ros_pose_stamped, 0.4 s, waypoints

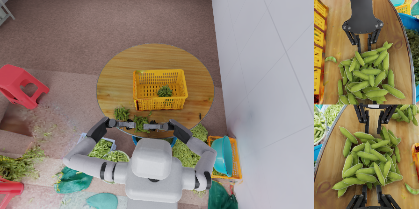R 438 80 19, 29 59 -75, 91 6 40, 18. L 432 216 22, 34 -54 -77, -91 0 -41, 18. Camera -107 -1 1309, 51 2 -86, 9 -100 2
right_pose: {position: {x: 0.4378, y: 0.0796, z: 0.0190}, orientation: {x: -0.593, y: -0.725, z: -0.343, w: 0.079}}
right_gripper: {position: 0.0179}
left_pose: {position: {x: 0.4315, y: 0.2158, z: 0.0220}, orientation: {x: 0.623, y: -0.705, z: 0.334, w: 0.053}}
left_gripper: {position: 0.0183}

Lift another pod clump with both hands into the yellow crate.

right_pose: {position: {x: 0.4368, y: 0.0901, z: 0.0208}, orientation: {x: -0.590, y: -0.725, z: -0.345, w: 0.081}}
right_gripper: {position: 0.0176}
left_pose: {position: {x: 0.4315, y: 0.2011, z: 0.0234}, orientation: {x: 0.619, y: -0.706, z: 0.339, w: 0.059}}
